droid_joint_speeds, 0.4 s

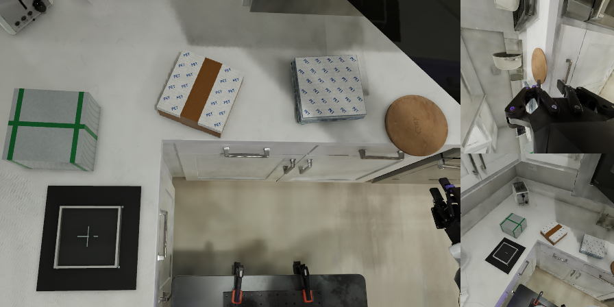R joints -58 11 -4 -132 94 121 129, 431 -427 52, 92 7 -37, -37 -3 -93, 46. Camera 299 193 990, 23 -7 -97, -2 -100 6

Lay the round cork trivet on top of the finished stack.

[0.00, 0.29, 0.04, 0.13, 0.28, -0.18, -0.26, 0.47]
